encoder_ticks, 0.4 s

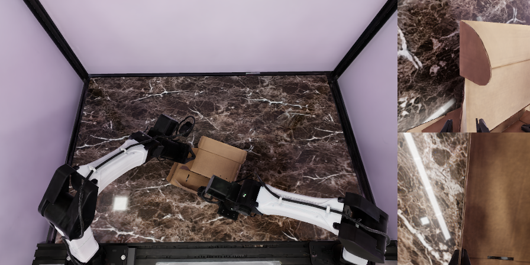R joints 70 114 77 -42 -1 -4, 165 -26 36, 6 19 -98, 94 -35 -1, 3. L joints -33 112 74 -27 27 -16, 330 93 74, 6 -60 -80, -41 -75 52, 19. Camera 40 58 908, 42 0 -91, -1 -100 -1
2841,3349,2930,1571,2041,2002,3,1673,3320,2891,1742,2358,1862,19

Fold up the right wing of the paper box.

2841,3349,2930,1571,2041,2002,2,1602,3325,2971,1638,2170,1833,20
